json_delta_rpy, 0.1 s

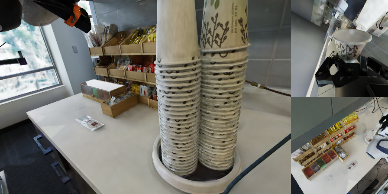R 438 -280 507, 26 -94 23, 85 11 -51, 67. Camera 209 -508 331, 66 65 -38, 66 -74 -11

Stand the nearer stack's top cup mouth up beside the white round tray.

{"arm": {"position": {"x": -0.2, "y": 1.0, "z": -2.0}, "rotation": {"roll": -0.2, "pitch": 0.8, "yaw": 0.1}}}
